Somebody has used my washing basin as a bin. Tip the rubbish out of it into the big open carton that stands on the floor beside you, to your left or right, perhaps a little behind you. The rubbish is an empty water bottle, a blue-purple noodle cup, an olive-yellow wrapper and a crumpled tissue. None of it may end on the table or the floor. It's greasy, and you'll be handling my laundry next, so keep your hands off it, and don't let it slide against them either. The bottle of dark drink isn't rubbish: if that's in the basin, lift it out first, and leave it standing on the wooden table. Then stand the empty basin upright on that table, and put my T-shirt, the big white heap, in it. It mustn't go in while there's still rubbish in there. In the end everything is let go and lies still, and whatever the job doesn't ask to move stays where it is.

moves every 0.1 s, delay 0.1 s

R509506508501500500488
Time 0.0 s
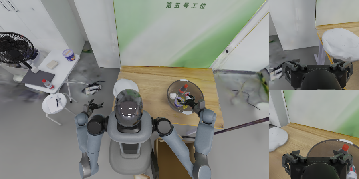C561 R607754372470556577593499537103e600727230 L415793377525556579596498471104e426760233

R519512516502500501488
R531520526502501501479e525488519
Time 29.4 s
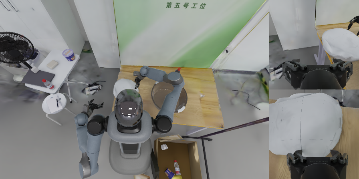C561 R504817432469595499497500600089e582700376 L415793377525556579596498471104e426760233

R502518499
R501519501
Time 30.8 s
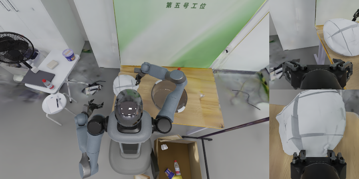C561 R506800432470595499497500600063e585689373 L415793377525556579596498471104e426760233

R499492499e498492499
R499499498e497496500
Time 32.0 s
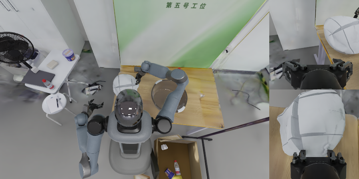C561 R506797431469595499496500600063e585686373 L415793377525556579596498471104e426760233

hold
hold
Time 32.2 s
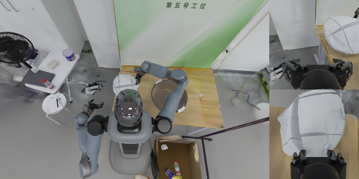C561 R506797431469595499496500600063e585686373 L415793377525556579596498471104e426760233

hold
hold
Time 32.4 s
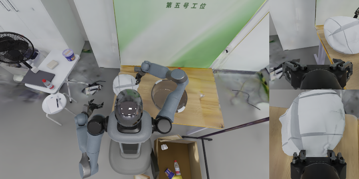C561 R506797431469595499496500600063e585686373 L415793377525556579596498471104e426760233

hold
hold
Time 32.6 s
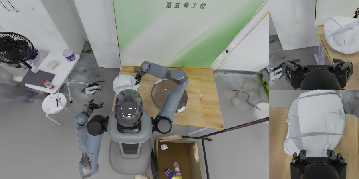C561 R506797431469595499496500600063e585686373 L415793377525556579596498471104e426760233

hold
hold
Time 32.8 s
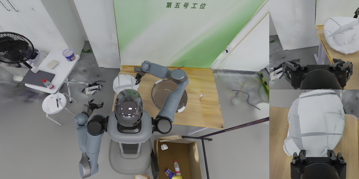C561 R506797431469595499496500600063e585686373 L415793377525556579596498471104e426760233

hold
R500485500
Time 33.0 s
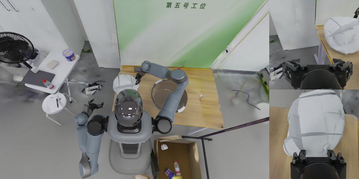C561 R506797431469595499496500600063e585685373 L415793377525556579596498471104e426760233

R501469500500500499490
R505448502501499498490
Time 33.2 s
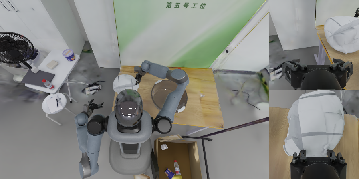C561 R507792431470595498497501600063e586682372 L415793377525556579596498471104e426760233

R508437501
R518434502501498499490
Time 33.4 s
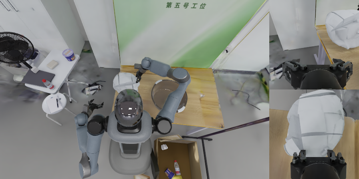C561 R508779431471596498496501600063e587676369 L415793377525556579596498471104e426760233

R526436500501497498490e507458477
R541446499501497498490e514463473
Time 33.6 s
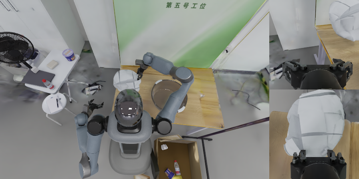C561 R513766430472596497493501600063e589668364 L415793377525556579596498471104e426760233

R551454497501497498490
R564471495501497499490
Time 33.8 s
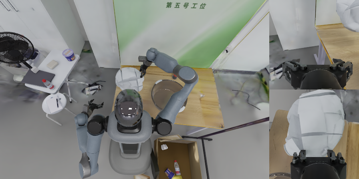C561 R523756429474596496491501600063e593662358 L415793377525556579596498471104e426760233

R566481493501495500490
R569488490500496500490
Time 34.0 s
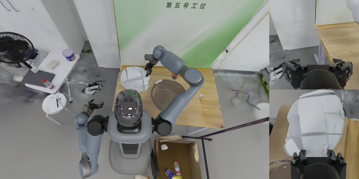C561 R537752427474596496486500599063e599661352 L415793377525556579596498471104e426760233

R568488489500496500490
R568489488500496500490
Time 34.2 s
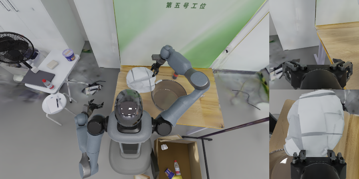C561 R550749424474596495483500598063e606662346 L415793377525556579596498471104e426760233

R568490488500497500490e522499471
R568491486500497500490e519498471
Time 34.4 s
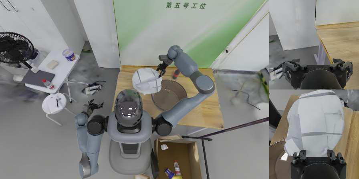C561 R564747420474596494479501598063e611662339 L415793377525556579596498471104e426760233

R569490485500497499490
R569493485500498499490
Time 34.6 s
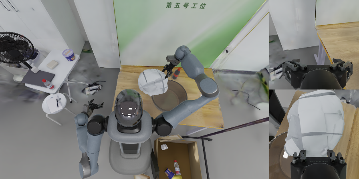C561 R578745416474596493476501597063e615663334 L415793377525556579596498471104e426760233

R568494485501498500490
R568503484501498499490
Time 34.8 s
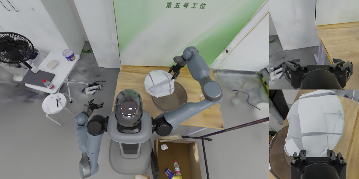C561 R591744413474596492474501597063e617663329 L415793377525556579596498471104e426760233

R569510483501498497490e504492482
R553533486501499495490
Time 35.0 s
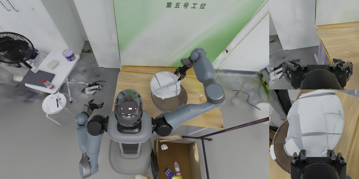C561 R605746409476597493471500596063e619662325 L415793377525556579596498471104e426760233

R538550491502499493490
R517565492501498494490
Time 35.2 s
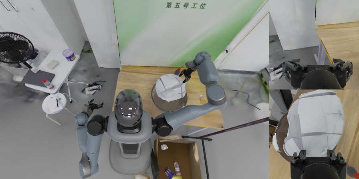C561 R614755408482598495471499596063e620664323 L415793377525556579596498471104e426760233

R504570495500500495490e499507512
R498573495499500497490e496509519
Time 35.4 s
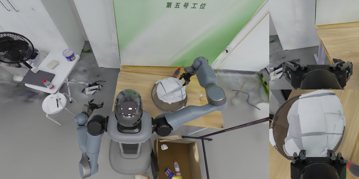C561 R615769408485599497472499596063e621666325 L415793377525556579596498471104e426760233

R500572494499499497490
R501572494
